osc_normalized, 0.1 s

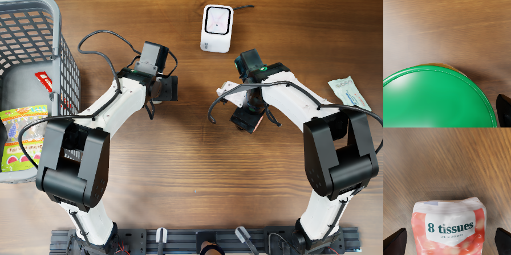R 338 -131 26, 1 4 -100, 85 -53 -1, 81. L 415 129 53, 39 -3 -92, -8 -100 0, 88. Camera 30 29 904, 30 0 -95, -2 -100 -1

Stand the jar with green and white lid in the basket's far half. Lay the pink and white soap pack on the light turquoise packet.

[0.002, 0.000, 0.003, 0.002, -0.007, 0.002, -0.49, -0.002, 0.000, -0.001, -0.002, -0.004, -0.003, -0.63]
